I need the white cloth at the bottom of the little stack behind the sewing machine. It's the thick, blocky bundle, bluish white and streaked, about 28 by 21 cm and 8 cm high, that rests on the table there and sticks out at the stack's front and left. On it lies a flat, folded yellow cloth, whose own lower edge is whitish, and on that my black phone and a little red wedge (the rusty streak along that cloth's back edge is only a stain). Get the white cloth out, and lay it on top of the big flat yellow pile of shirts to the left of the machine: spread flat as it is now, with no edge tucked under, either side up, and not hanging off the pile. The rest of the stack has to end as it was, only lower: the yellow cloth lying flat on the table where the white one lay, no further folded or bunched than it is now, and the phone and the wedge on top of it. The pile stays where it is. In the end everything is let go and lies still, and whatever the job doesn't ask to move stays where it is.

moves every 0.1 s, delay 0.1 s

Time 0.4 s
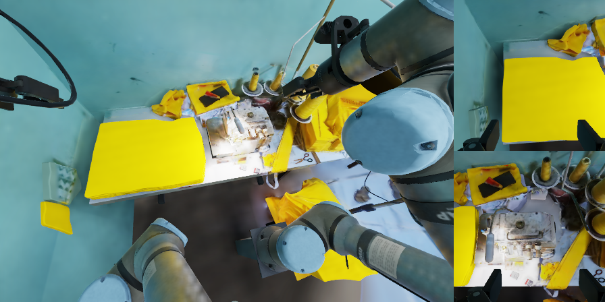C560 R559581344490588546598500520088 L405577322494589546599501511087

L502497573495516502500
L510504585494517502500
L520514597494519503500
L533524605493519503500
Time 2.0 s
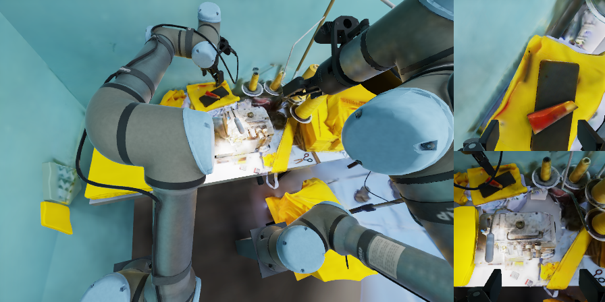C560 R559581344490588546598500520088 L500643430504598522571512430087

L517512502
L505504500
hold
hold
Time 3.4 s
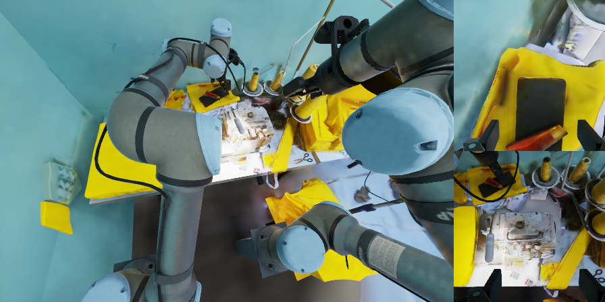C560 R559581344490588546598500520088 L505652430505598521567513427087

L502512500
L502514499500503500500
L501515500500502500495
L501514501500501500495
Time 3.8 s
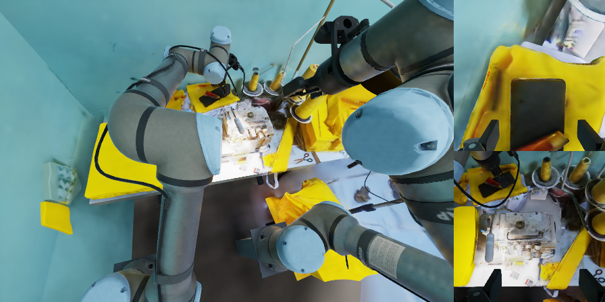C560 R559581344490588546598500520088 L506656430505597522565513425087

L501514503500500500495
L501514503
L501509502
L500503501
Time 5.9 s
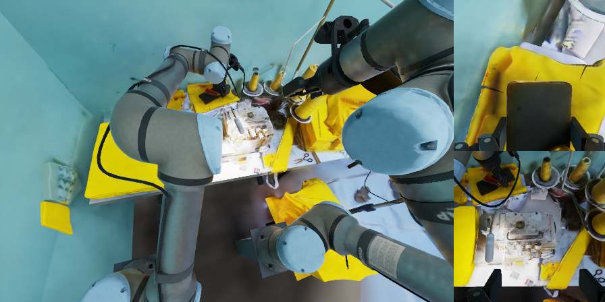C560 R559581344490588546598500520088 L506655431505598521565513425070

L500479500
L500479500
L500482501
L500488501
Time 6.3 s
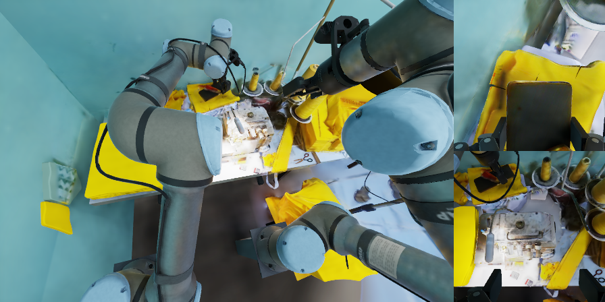C560 R559581344490588546598500520088 L506649430505598521565513425070

L500494501
L500496501
L500496501
L500497501
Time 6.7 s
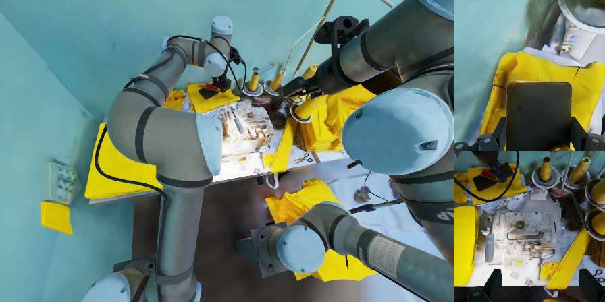C560 R559581344490588546598500520088 L506647431505598522565513425070

hold
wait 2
L496499495499501500490
L492499491
L489500487498502500490
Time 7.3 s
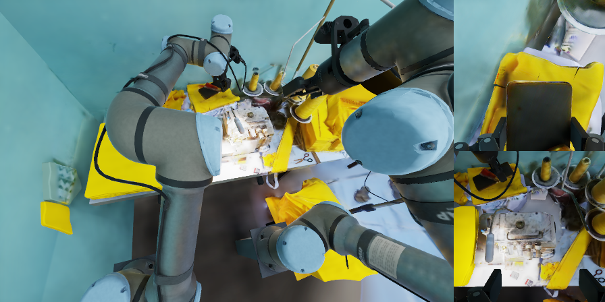C560 R559581344490588546598500520088 L505647429505598521564513424070

L488500487
L489500487498502500490
L488500487
L489500488498502500490
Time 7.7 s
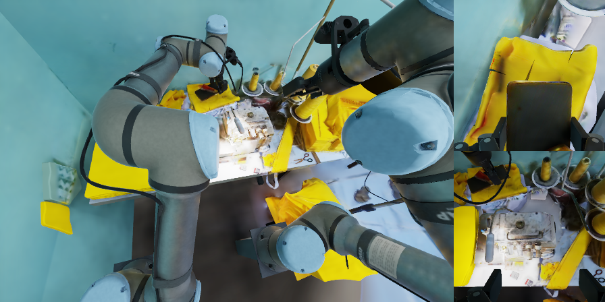C560 R559581344490588546598500520088 L501646424506598519562511423070

L491501491
L492501491
L490502489498501500490
L488500487
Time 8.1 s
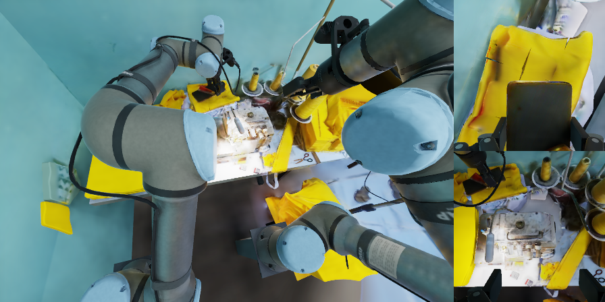C560 R559581344490588546598500520088 L498646421506598518561510422070

L488500487498502500490
L489501487
L489500488498502500490
L489501487
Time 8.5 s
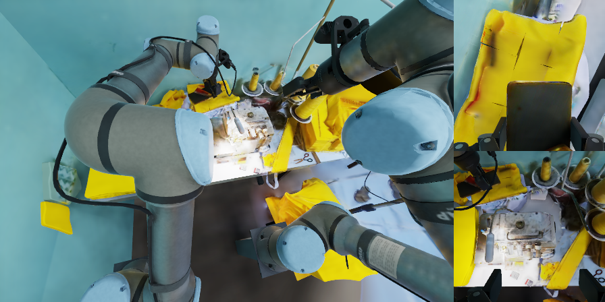C560 R559581344490588546598500520088 L494646416506599516560509420070

L491501490
L491502490499501500490
L491501490
L489501487498502500490
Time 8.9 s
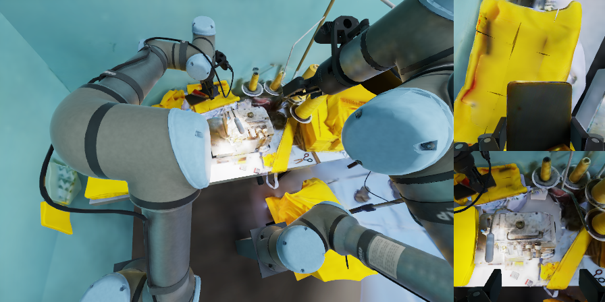C560 R559581344490588546598500520088 L491646412507599514558508419070

L489501487
L488502487498502500490
L488502487
L489502487499502500490
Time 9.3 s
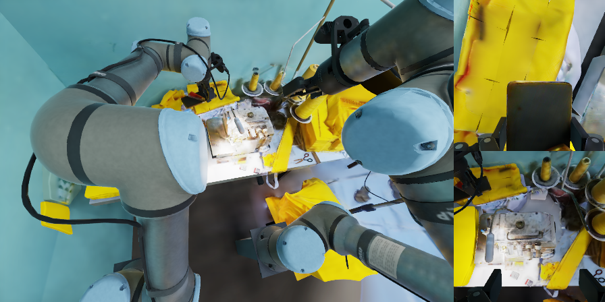C560 R559581344490588546598500520088 L487646408507599512557506418070

L490502489
L490502489499502500490
L489502489
L489502487499502500490
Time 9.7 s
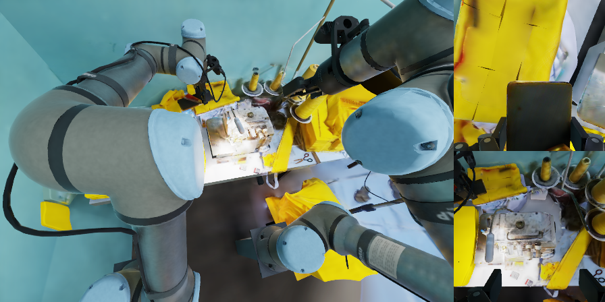C560 R559581344490588546598500520088 L484646403507599511555505417070

L489502487
L489503487499502500490
L489503487
L489503487500502500490
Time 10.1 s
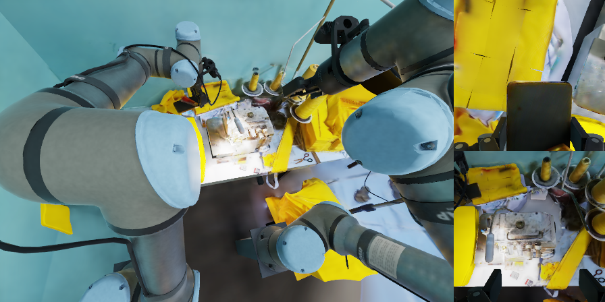C560 R559581344490588546598500520088 L480646399507599510553505415070

L490502488
L489503488
L489503488499501500490
L489503487
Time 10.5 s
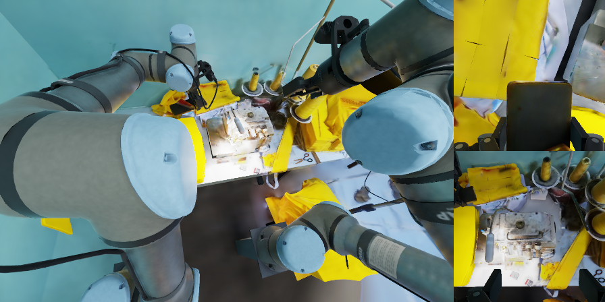C560 R559581344490588546598500520088 L476647394507599510552505415070

L489503487499502500490
L489504487
L489503488500502500490
L489503488
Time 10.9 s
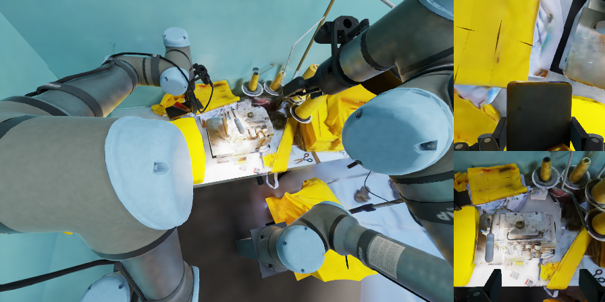C560 R559581344490588546598500520088 L473648390507599510550505414070

L489503487500502500490
L492503491
L493503491
L491503490499501500490
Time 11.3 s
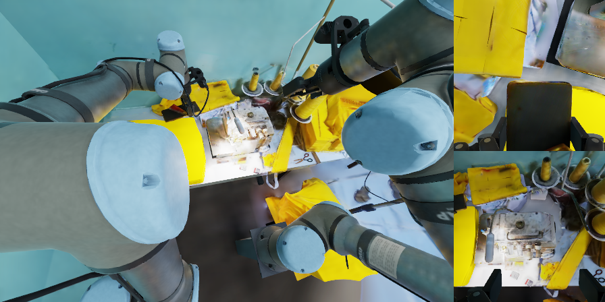C560 R559581344490588546598500520088 L470648386507599510549505413070

L489503487
L489503487499502500490
L489504487
L489504487500502500490
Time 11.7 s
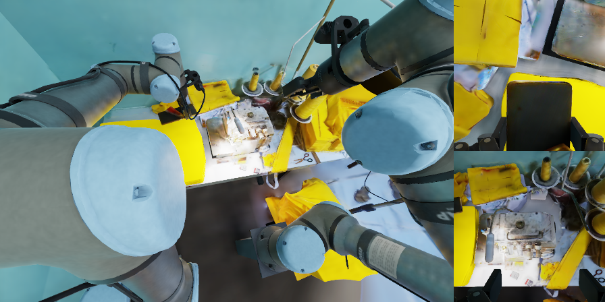C560 R559581344490588546598500520088 L466649382507599509547504412070

L489503487
L489503487500502500490
L492502491
L493503491
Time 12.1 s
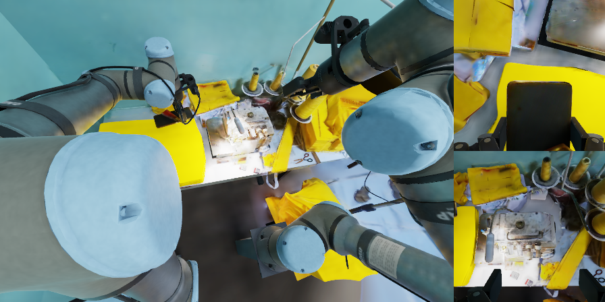C560 R559581344490588546598500520088 L462649377508599509545504411070

L492503490499501499490
L489504487
L489503487499502500490
L489504486
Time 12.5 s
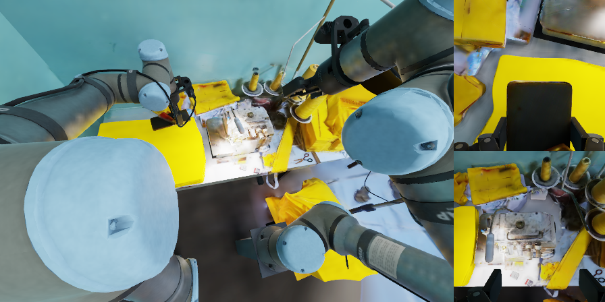C560 R559581344490588546598500520088 L459650373508599508544503410070

L489503487500502500490
L488504487
L489503487499502500490
L492503491
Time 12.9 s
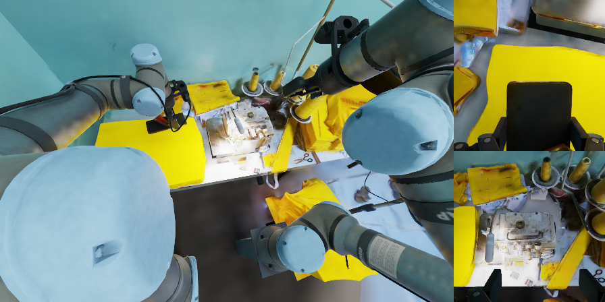C560 R559581344490588546598500520088 L455651369508599508542504409070

L493503491
L492504490500501500490
L489503487
L489503487500502500490
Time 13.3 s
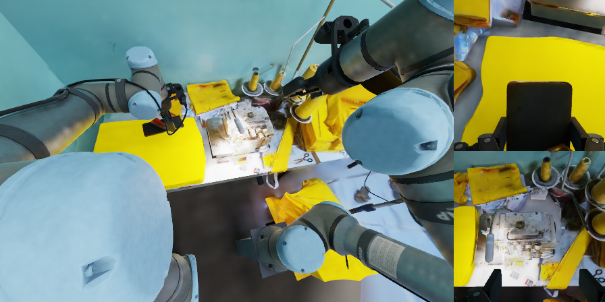C560 R559581344490588546598500520088 L452651365508599507541503409070

L489503487
L489504487499502500490
L489503487
L489504486499502500490
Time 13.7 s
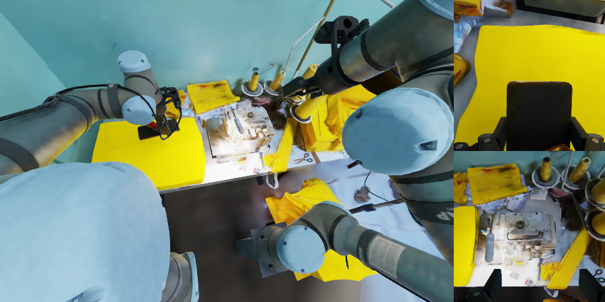C560 R559581344490588546598500520088 L449652361508599507539503408070

L493503490
L493503491
L492503490500501500490
L489504487
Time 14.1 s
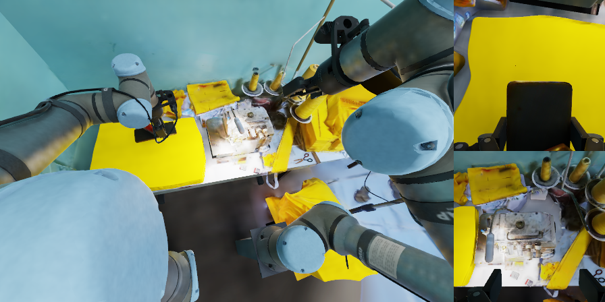C560 R559581344490588546598500520088 L446652357508599506538503407070

L489503487500502500490
L489503487
L489503487499502500490
L490504487
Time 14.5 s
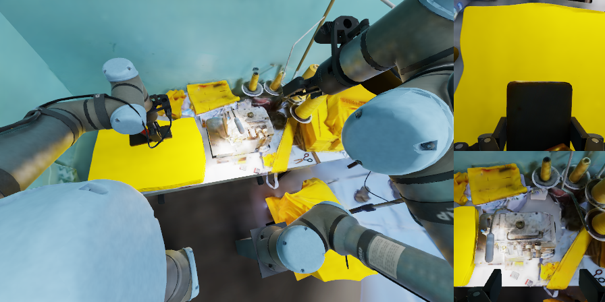C560 R559581344490588546598500520088 L442653353508599506536503407070

L490504487499502500490
L493503490
L492503491
L491503489500501500490
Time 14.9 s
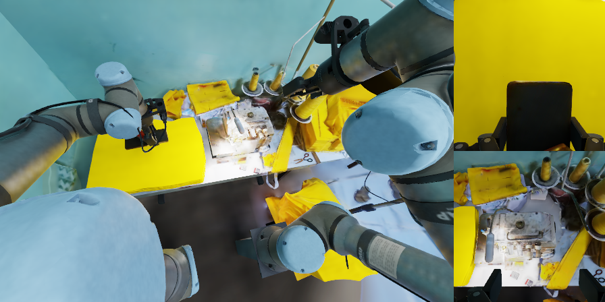C560 R559581344490588546598500520088 L439654349508600505534502406070

L489504487
L490503487499502499490
L490503487
L489503486499502500490
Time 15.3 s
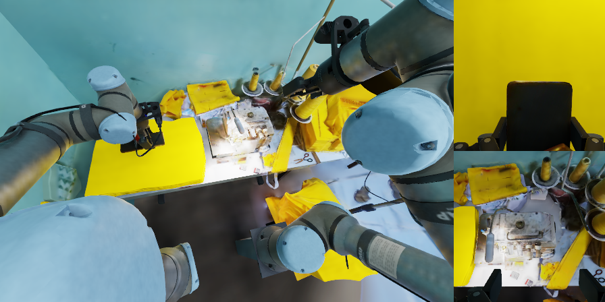C560 R559581344490588546598500520088 L435654344509600505532502405070

L489504486
L489504487500502500490
L493503491
L493503491
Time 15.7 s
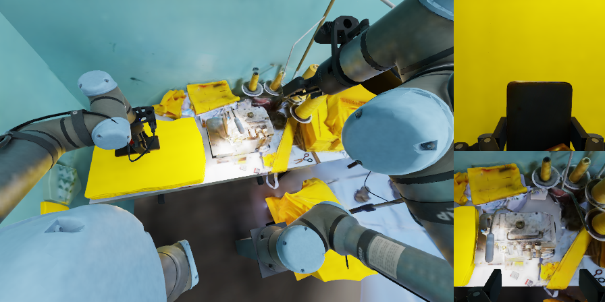C560 R559581344490588546598500520088 L431655340509600505530502405070

L492503490499501500490
L489504487
L490503486499502500490
L490504486
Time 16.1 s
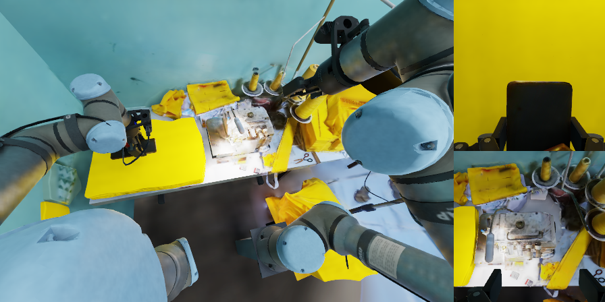C560 R559581344490588546598500520088 L428656336509600504529501404070

L490503486
L489504487499501500490
L489503487499502500490
L493503491
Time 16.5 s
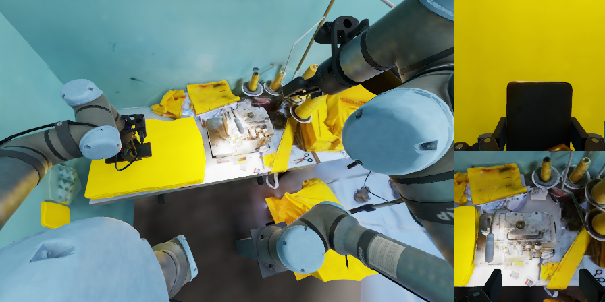C560 R559581344490588546598500520088 L424656332508600503527501404070

L493503490
L492504489500501500490
L490505486
L490504487500502500490
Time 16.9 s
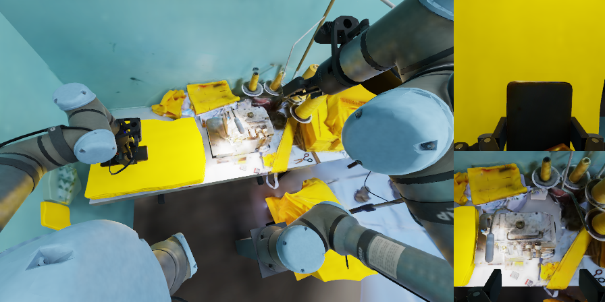C560 R559581344490588546598500520088 L422657328508600503525501403070

L490504487
L489504487499502500490
L490505486
L491504487499502500490
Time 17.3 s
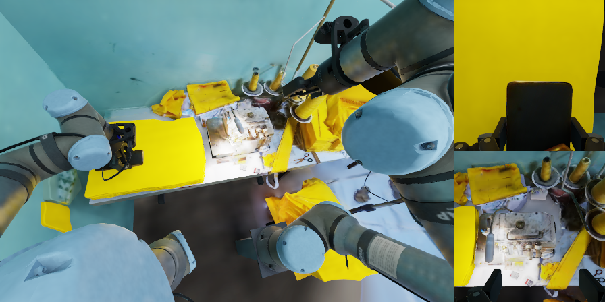C560 R559581344490588546598500520088 L418658324508600503523501403070

L492506487
L491507488
L490509488499501500490
L490509488
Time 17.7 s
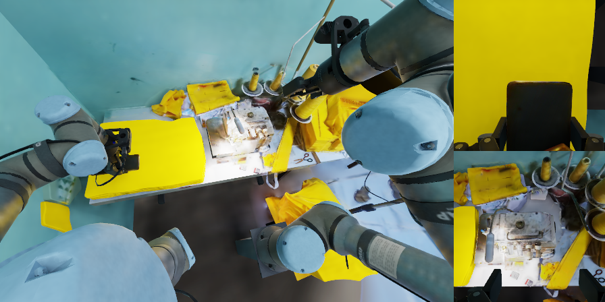C560 R559581344490588546598500520088 L414660319508600502522500402070

L491509488
L493507490
L494508491
L495511492
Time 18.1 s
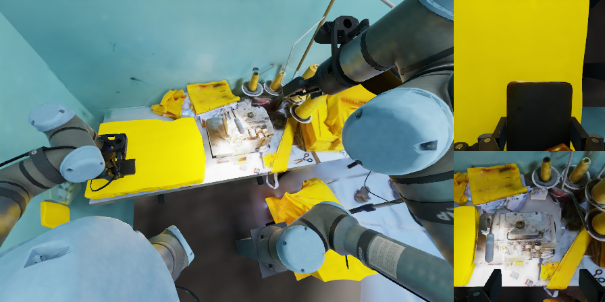C560 R559581344490588546598500520088 L412662316508600502521500402070

L494513491
L495512492
L495510493
L497508495
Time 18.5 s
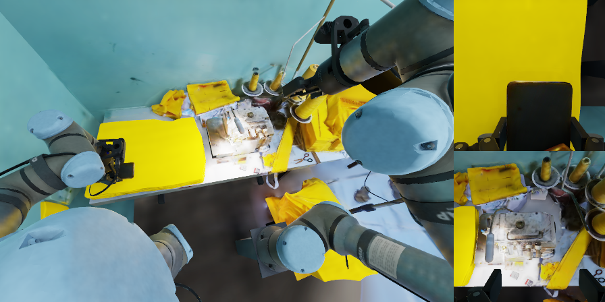C560 R559581344490588546598500520088 L410665313508600502521500402070

L497508495
L498509495
L497509495
L498508495
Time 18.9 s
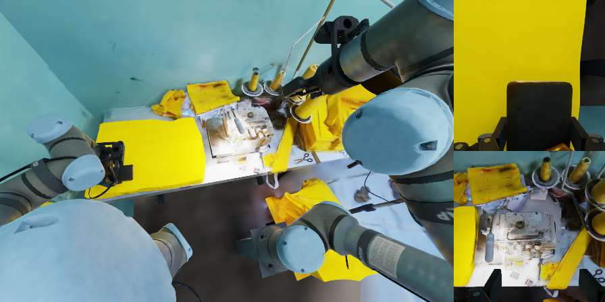C560 R559581344490588546598500520088 L409668312508600502521500402070

L498507496
L499507496
L498507496
L498506496
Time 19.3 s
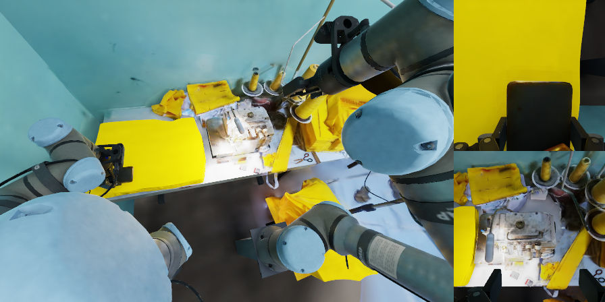C560 R559581344490588546598500520088 L408669311508600502521500402070

L499506497
L499505497
L500505497
L500504498
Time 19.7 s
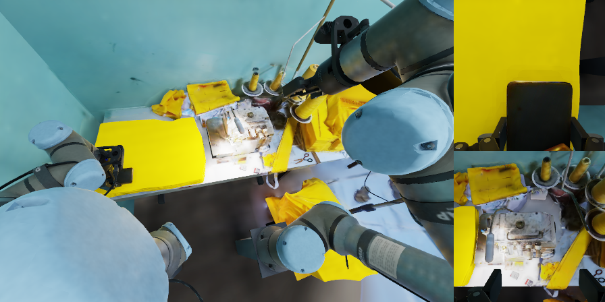C560 R559581344490588546598500520088 L407671310508600502521500402070

L500505499
L500505499
L500505498
L501504498
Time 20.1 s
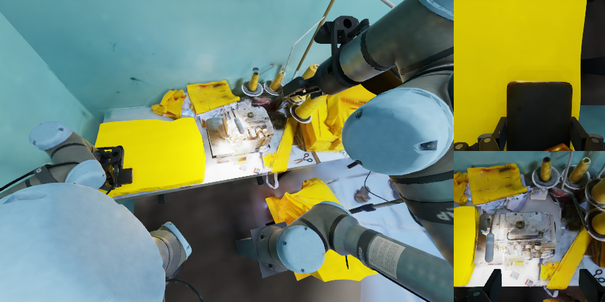C560 R559581344490588546598500520088 L407672310508600502521500402070

L500504498
L501505499
L501505499
L501505499
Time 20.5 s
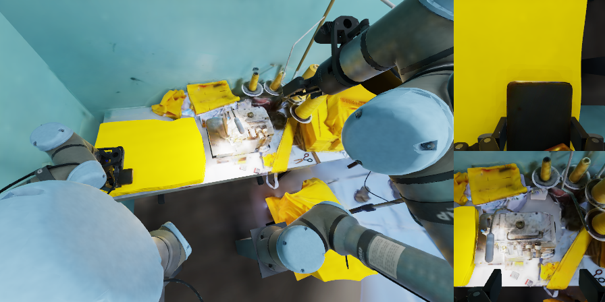C560 R559581344490588546598500520088 L407672310508600502521500402070

L501505498
L501505498
L501504498
L500503499
